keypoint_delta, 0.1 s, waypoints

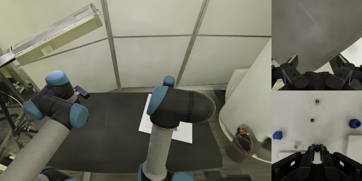R 212 925 702, 0 100 0, 96 0 -26, 12. L -317 650 429, 2 100 2, 78 0 -62, 85. Camera 970, -2 72 69, 100 2 0

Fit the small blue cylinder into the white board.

R486496505511501496488501503
